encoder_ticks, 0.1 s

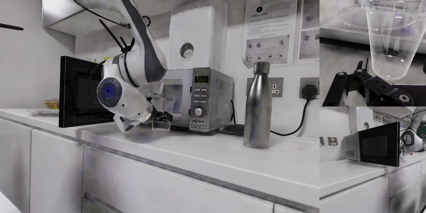R joints -14 2 6 -148 148 133 16, 584 -13 46, 93 25 -28, 26 -96 0, 88. Camera -28 -469 131, 80 59 -4, 60 -80 5
1885,2065,2121,366,3737,3566,2229,88

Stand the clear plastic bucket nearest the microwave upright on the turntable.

1895,2104,2129,417,3749,3599,2224,88
